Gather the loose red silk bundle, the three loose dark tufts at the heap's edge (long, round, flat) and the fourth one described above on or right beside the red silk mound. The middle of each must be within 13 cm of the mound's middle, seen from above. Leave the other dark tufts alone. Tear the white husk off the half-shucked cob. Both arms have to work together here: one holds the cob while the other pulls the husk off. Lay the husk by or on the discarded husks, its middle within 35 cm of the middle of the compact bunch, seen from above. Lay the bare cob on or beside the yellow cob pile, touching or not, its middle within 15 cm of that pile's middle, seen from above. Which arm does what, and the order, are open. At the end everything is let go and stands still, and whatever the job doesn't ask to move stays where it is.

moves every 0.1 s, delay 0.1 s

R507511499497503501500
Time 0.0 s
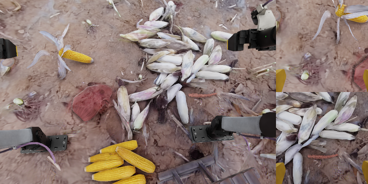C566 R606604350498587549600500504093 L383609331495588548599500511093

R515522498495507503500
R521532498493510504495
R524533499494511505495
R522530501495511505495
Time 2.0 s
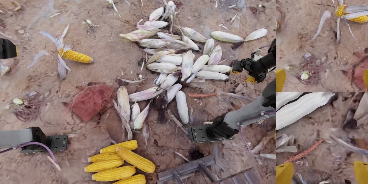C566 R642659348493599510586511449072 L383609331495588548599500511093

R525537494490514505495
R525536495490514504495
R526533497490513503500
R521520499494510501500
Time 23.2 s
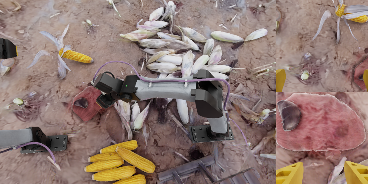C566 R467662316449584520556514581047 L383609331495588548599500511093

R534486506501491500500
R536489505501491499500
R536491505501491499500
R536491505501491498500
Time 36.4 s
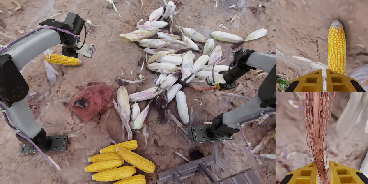C566 R618678337495600497493503600010 L423654377471587540487537408000

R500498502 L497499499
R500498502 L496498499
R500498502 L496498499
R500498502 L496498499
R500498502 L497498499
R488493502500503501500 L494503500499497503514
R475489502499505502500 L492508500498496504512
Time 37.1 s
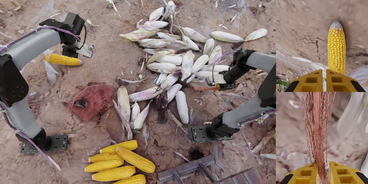C566 R618678337495600496493503600010 L423654377471587540487537408001

R462484501498508503500 L490512500496494504522
R456480499497511504500 L489516501496493504513
R454476499497514504500 L488515502496492504519
R454475499497515505500 L488512502497492504512
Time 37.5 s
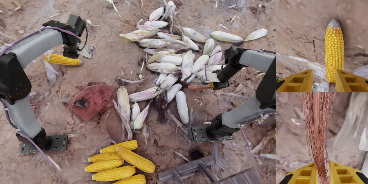C566 R608677337494600494495506600010 L422658377467587536489534407027

R453474500497516506500 L489511502497491504519
R452475499496516507500 L489511501496491504513
R452475498496516507500 L489512500496491504520
R451475497496516507500 L488513499495491504514
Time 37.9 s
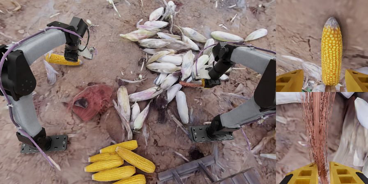C566 R594672338492599491504510599010 L419663378462587531494531405051

R451476495496516507500 L487513499495492504520
R450476495496517507500 L487513499495492505513
R450477495496517507500 L490508498496494504507
R450477496496517507500 L493504497498495503500
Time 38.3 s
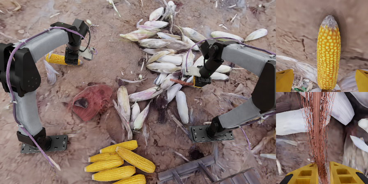C566 R580669337488599488513514598010 L417667379458587525499528404073

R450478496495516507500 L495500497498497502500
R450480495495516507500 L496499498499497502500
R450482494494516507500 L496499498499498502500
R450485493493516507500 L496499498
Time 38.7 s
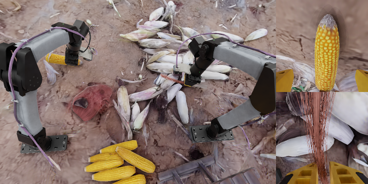C566 R568664337484598488522515596010 L416668378457587524501527404073

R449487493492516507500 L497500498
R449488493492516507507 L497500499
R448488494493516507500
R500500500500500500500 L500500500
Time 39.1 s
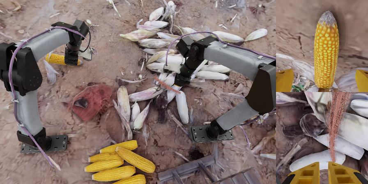C566 R553662334479597485533521592006 L415668378456587523502527404073

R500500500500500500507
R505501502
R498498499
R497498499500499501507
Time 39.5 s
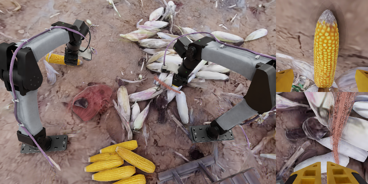C566 R552662334479597484535522591003 L415668378455586522502526404073

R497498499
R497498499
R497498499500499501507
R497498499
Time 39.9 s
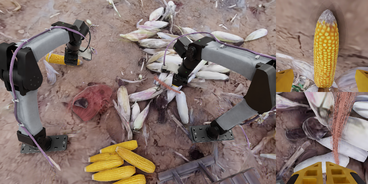C566 R552662334479597484535522591000 L415668378455586522502526404073

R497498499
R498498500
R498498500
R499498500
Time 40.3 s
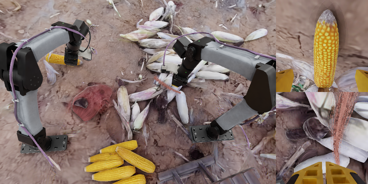C566 R551662334479597484534522591000 L415668378455586522502526404073

R499498500
R497499502504502506514
R495501504508504510508
R494502505513505515508
R492501509516507518500
R489499515519508521510
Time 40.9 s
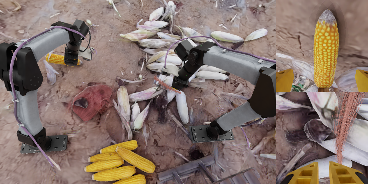C566 R551664331473596488533521592010 L415668378455586522502526404073

R488499520519509522507
R487499522520510523511
R487497523520510523508
R486495523521510524512
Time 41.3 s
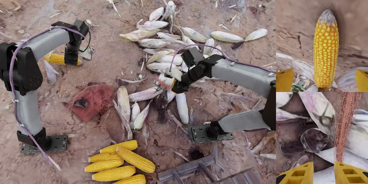C566 R551666331458591502535514592024 L415668378455586522502526404073

R486492525521509524508
R486490525521509524510
R486488526521509524506
R488485524518507519500
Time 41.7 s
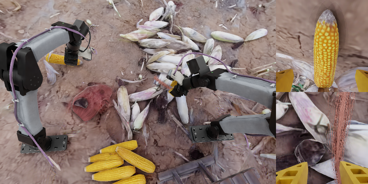C566 R550669332444581517540509591037 L415668378455586522502526404073

R490481522514505515500
R491479521512504511500
R494482517509504509500
R497486513507503507500
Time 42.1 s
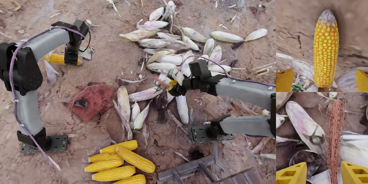C566 R548668335437574525542505591038 L415668378455586522502526404073

R498488510506503506500
R498490509505502505500
R498493507504502503500
R499496505502501502500
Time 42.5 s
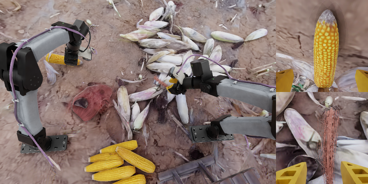C566 R547666336435570529544503590038 L415668378455586522502526404073

R500498502
hold
hold
hold
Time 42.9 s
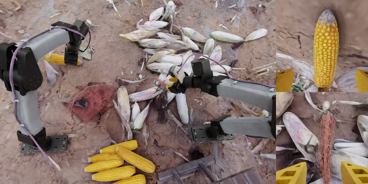C566 R547665337434569531544503590038 L415668378455586522502526404073

hold
L498507502
L495513504500501499500
L494519505500502498500
L491524504500502498500
L491526502
L493524502
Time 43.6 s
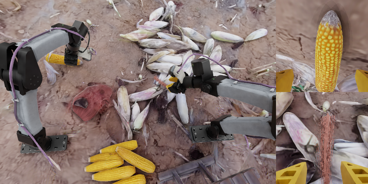C566 R547665337434568531544503590038 L413671379456586524502527404073

R497505501 L495522503
R494509503 L495521502
R491513504 L493522501
R490517506 L492522501
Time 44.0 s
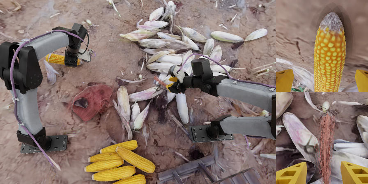C566 R547665338434568531545503590038 L412675381456586524501528404073

R488517506 L492522500
R488515508 L493522500
R488514509 L493522500
R489514510503501499500 L493522500
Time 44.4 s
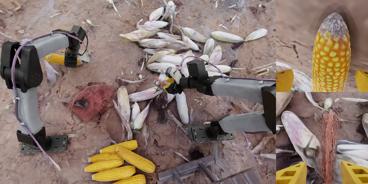C566 R544670338433569529544505590038 L410679382456586524501528404073

R490513509502501499500 L494518499
R491511509502502499500 L496513497
R493508508502502499500 L499510497
R494505507502502499500 L500509496
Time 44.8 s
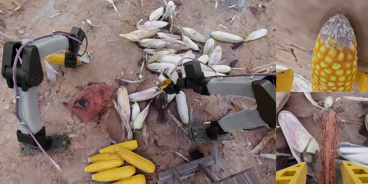C566 R542673340433569529543505590038 L408682383456586524501528404073

R496504506 L499509495
R497504505 L499509495497501498500
R498504504501501498495 L499507495498500499460
R498505503501501498495 L499504497499500499460
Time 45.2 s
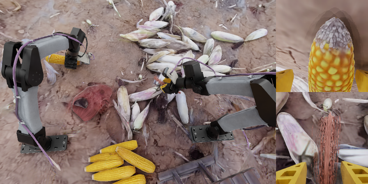C566 R541673340433568530544504590038 L408684382457587524501527404064

R498504503501501498494 L499503498499500500460
R498501503501501499494 L499501499500500500460
R499499503501501500494 L499501499500500500460
R499498503501500500494 L499501499500500500460
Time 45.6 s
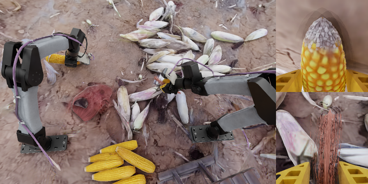C566 R541675340435569530545503589029 L408684382457587523501526404048

R499498502501500500494
R499499502501500500494
R499498502501500501494
R499498501500499501494
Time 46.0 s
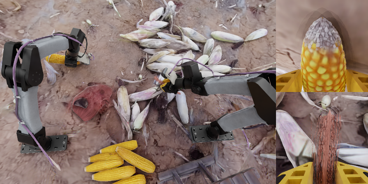C566 R541675341435569531545502589021 L408684382457587523501526404048

R499498500500499501494
R499499500500499500494
R499499500500499500494
R499499500500499500495
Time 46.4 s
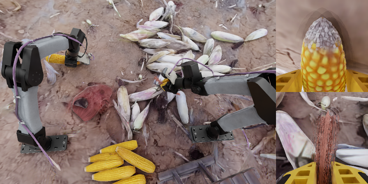C566 R541674341435569532545502589013 L408684382457587523501526404048

R500500499500499500495
R500501498499499500495
R500501498499499500495
R500493498499500500507 L498486498
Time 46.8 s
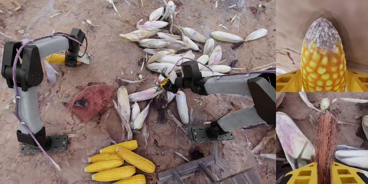C566 R540674342435569532545502589011 L408684382457587523501526404048

R500484498 L496470497502501500490
R500478498 L499457494503501500490
R500474498 L503443492505501500490
R500476497 L505433490506501501490
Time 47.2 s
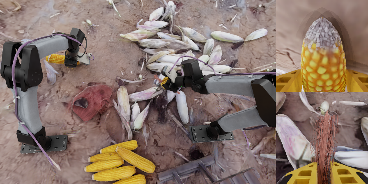C566 R540671342435569532545502589011 L408683382458588523500526403048

R498476494 L512422485508501502490
R496472492 L520415481510501502490
R496477492 L519429485509500503490
R494473492 L519432485509500503490
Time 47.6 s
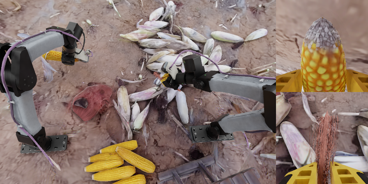C566 R538663342433568531544501590011 L412670378460588526499528404048

R492473492498502498500 L515434486509498504490
R494478493498502498500 L508440491510498504490
R499485496499503499500 L503442496511498503490
R506496497498504498500 L498448500511498503490
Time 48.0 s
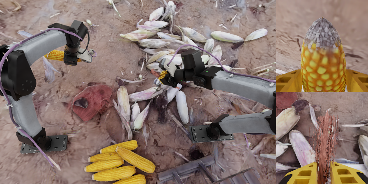C566 R534655340432567530541502591011 L419664373461588526497527404048

R507500498498504498500 L494454502510497504490
R506498499499504498500 L495456503510497504490
R505497500500503499500 L495456504511498504490
R504496500 L496460504510498503490
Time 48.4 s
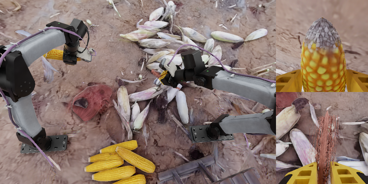C566 R535655340434569529543503590011 L418661373460588527498528404048

R502497500 L497470502508499503490
L498484501504500502490
hold
L500506500
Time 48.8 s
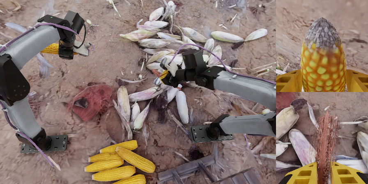C566 R536654340434569531544502590011 L417650373458584534499537407048

L501506501
L501506501
L501506501
L501506501
L501506501
L501506501
L501506501
L501506500
R487502497499501500500 L500506500
R475503495498502501500 L500506500
R463504494497503501500 L500506499
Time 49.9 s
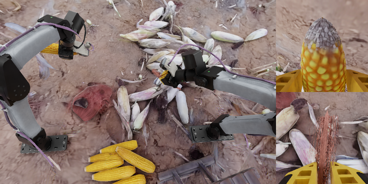C566 R534655339435569530544503590011 L417650373458584534498536407048

R458503500497505502500 L500505499
R455500505498507503500 L500503499
R454496507500508504500 L500502499
R453496507500508504500
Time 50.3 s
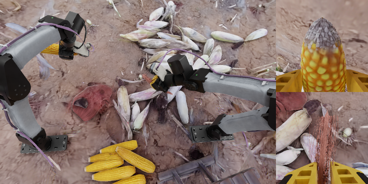C566 R522658334435572526544507590011 L417651373457584533498536407048

R453497507499508504500 L500502499
R453498507499508504500
R453499506499508504500
R453499504499508504500
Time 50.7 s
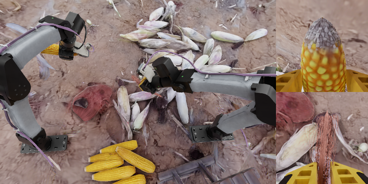C566 R509658332435572526547510588011 L417651373457584533498535406048

R453499504499508504500
R453499504499508504500
R453500504498507504500
R453502503498507503500
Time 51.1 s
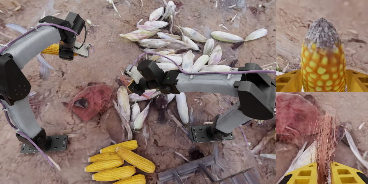C566 R495658330435571526550514586011 L417652373457584532498535406048

R454503502498507503500
R455505499497507502500
R457508498497507501500
R457510498496507500500
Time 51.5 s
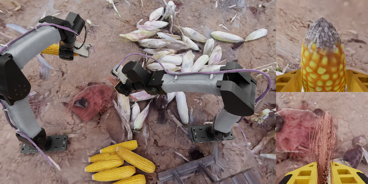C566 R480656328433569527552518584011 L417652373458585532498535406048

R459512498496507499500
R460513498496507498500
R460514497496507497500
R460516497496506497500
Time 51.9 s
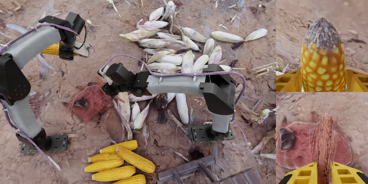C566 R465656326432568527554522581011 L417652373458585532498535406048

R461518496496506497500
R463521497496506496500
R463523497496506496500
R466528500496506496500
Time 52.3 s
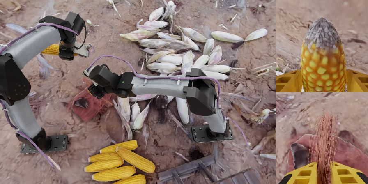C566 R451655324431567527556526579011 L417652373458585532498535406048

R473533502497505495500
R481535503497505495500
R488536505498504494500
R491534506499503495500
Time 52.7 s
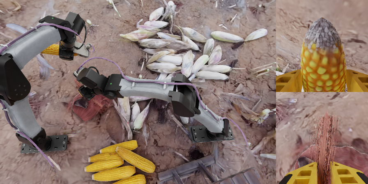C566 R441659324432568527558529576011 L417652373458585532498535406048

R492531506500503496500
R494529506500502496500
R496527505500502496500
R496525505501502497500
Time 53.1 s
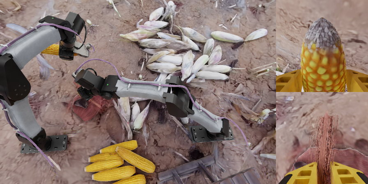C566 R438662325433569526559529575011 L417652373458585532498535406048

R495525506501502497500
R494526506501502497500
R493526507501502497500
R497525506500502496500
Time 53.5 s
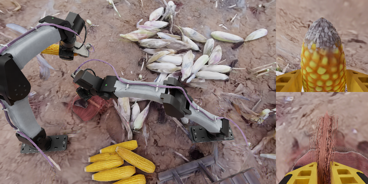C566 R436664325432569527559529575011 L417652373458585532498535406048

R499523505500502496500
R502521504500502496519
R502521505501502496519
R501521505501502497512
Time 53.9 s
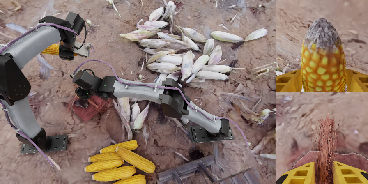C566 R436665325433569526559529575023 L417652373458585532498535406048

R501521504501502497500
R501519504500502497500
R501513503
R500503503
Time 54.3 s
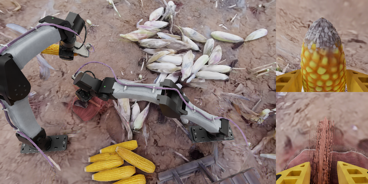C566 R436670326435571527561527575029 L417652373458585532498535406048

R500496502
R499495502
R500497501
R500498501
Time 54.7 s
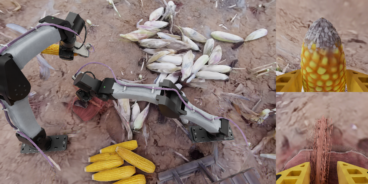C566 R436671326435571528561526574029 L417652373458585532498535406048

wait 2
R505486497
R509471495
R509471496
R518460496501497501500
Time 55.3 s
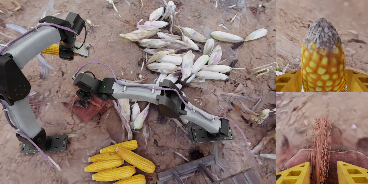C566 R436671326437572528562526574029 L417652373458585532498535406048

R525448496502494502500
R522447496503494503500
R521444497504490506505
R526452499505487505505
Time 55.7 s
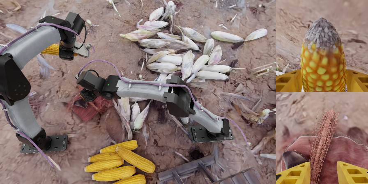C566 R443665324439575527562524575030 L417652373458585532498535406048

R535461500505484503506 L510499492500504500490
R534460501505482505500 L520497484500509501490
R532456500506481507505 L530494476500514501490
R531453497506481507500 L537484473502517500490
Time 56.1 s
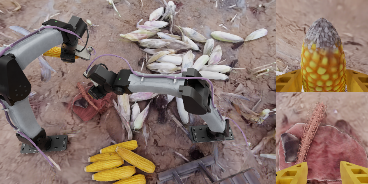C566 R456660325440577522555520581037 L420656370457585531494531405048

R531453495506480507505 L538474475505517498490
R532455494506480507500 L536472476505516497490
R534460493506479506505 L534477475504515498490
R536463493506480505500 L533482473502515498490
